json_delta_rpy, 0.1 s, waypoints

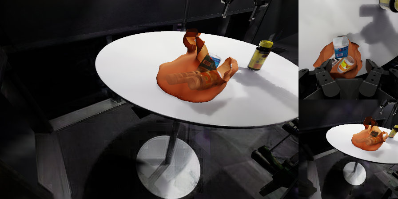R 566 8 193, -16 34 -93, -89 -46 -1, 68. Camera 264 528 261, 66 -42 -62, -52 -85 3

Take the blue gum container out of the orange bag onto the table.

{"arm": {"position": {"x": 23.2, "y": 16.0, "z": -45.0}, "rotation": {"roll": 1.2, "pitch": 0.9, "yaw": -1.1}}}
